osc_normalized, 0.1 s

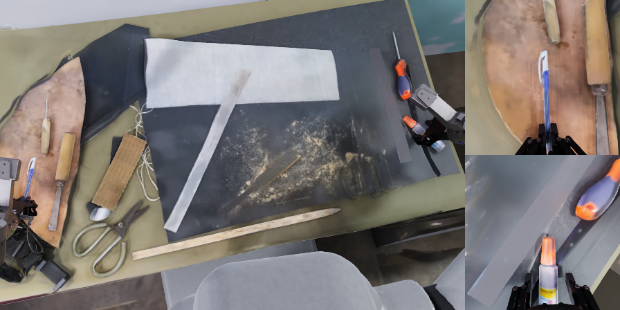R 357 -540 14, 29 12 -95, 57 -82 7, 45. L 382 489 63, 45 -1 -89, -29 -95 -14, 6. Camera 108 28 1301, 22 -5 -97, -21 -98 0

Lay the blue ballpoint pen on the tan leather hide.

[0.000, 0.005, 0.000, -0.004, -0.001, 0.000, 0.74, 0.001, 0.000, 0.002, 0.000, 0.000, 0.000, 0.44]
